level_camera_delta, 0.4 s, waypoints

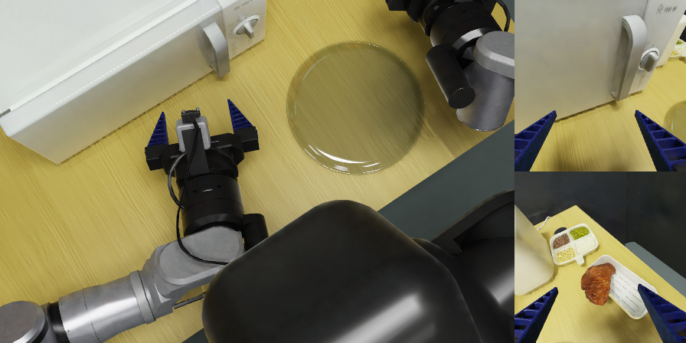R 274 967 487, -12 51 85, 99 17 4, 103. L -95 975 261, -17 41 90, 98 0 19, 103. Camera 1116, 0 99 17, 100 0 0

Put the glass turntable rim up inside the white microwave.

R456548457481515497500 L500500500
